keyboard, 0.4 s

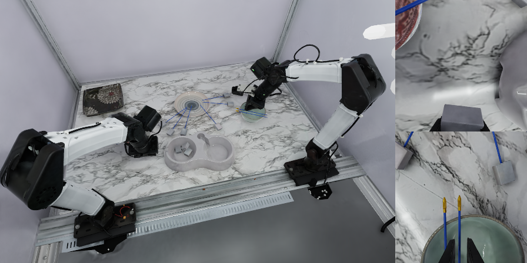R 227 681 653, -35 93 13, 29 -3 96, 12. L -188 700 424, 2 97 24, 100 -4 9, 33. Camera 768, 0 80 60, 100 0 0

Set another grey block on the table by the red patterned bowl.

R> x1 L> a4 f38 w2 q7 j1 x15
